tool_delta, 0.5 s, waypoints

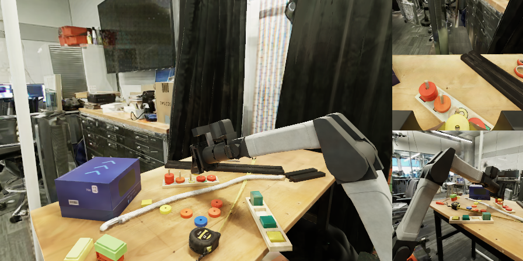R -5 325 729, -61 40 69, 75 -1 66, 32. Camera 393, -1 23 97, 100 2 0

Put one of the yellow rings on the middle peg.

R497500501499499500487
